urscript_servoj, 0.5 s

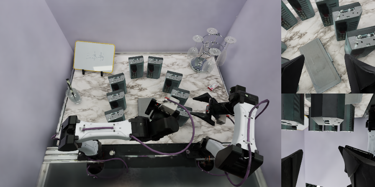R joints -24 61 59 -89 -44 84, 180 -224 232, 26 65 -71, -94 33 -5, 80. L joints -86 85 73 -27 -57 -25, 164 -53 254, 87 -37 -33, -43 -89 -15, 79. Camera -146 61 940, 50 -1 -87, -2 -100 1
servoj([-0.4186, 1.0681, 1.0283, -1.5494, -0.7727, 1.4669]) # right
rq_move(30) # right
servoj([-1.4990, 1.4755, 1.2663, -0.4665, -0.9898, -0.4392]) # left
rq_move(32) # left

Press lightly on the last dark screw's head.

servoj([-0.4159, 1.0984, 1.0408, -1.5972, -0.7747, 1.4565]) # right
rq_move(29) # right
servoj([-1.4981, 1.4630, 1.2753, -0.3436, -1.0188, -0.4356]) # left
rq_move(31) # left
